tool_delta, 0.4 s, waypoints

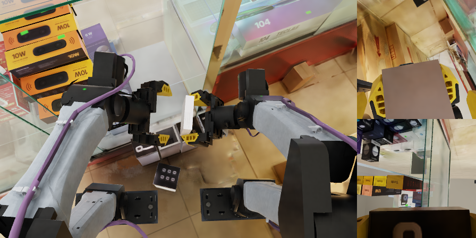R 36 608 209, -85 51 11, -7 9 -99, 81. L -20 570 208, 67 72 17, 5 -27 96, 93. Camera 1156, 2 94 33, 100 -2 0

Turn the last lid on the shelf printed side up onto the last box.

R537494535494508430481 L586472465505554560501
